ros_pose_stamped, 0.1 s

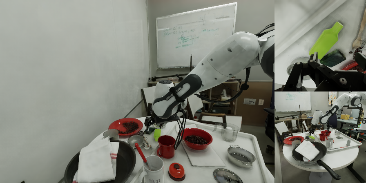R 798 -168 57, 29 -14 -95, 61 79 7, 82. Camera 456 480 497, 56 -79 -24, -83 -56 -7
pose: {position: {x: 0.7984, y: -0.1682, z: 0.0573}, orientation: {x: 0.326, y: 0.931, z: -0.017, w: 0.162}}
gripper: {position: 0.0815}

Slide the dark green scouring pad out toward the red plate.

pose: {position: {x: 0.8102, y: -0.1812, z: 0.0620}, orientation: {x: 0.219, y: 0.956, z: -0.012, w: 0.197}}
